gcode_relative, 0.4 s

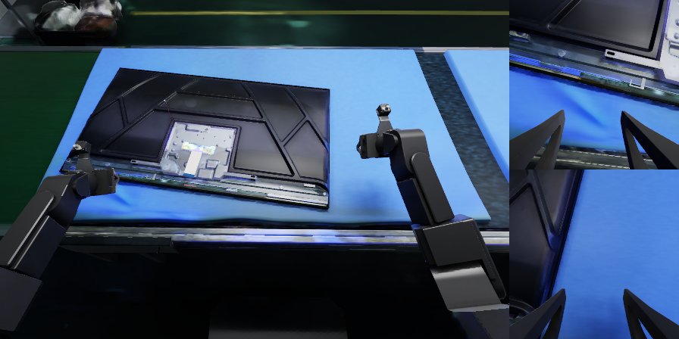R 569 -237 169, 49 6 -87, 10 -100 -1, 58. L 462 531 151, 54 6 -84, 9 -100 -1, 59. Camera 141 98 806, 48 1 -88, 1 -100 0

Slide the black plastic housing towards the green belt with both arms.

T1 G91 G1 X0.3 Y-0.2 Z-1.0 A0.0 B0.0 C0.0 S59.8
T2 G91 G1 X-0.1 Y-1.0 Z-0.9 A0.0 B-0.1 C0.0 S60.4
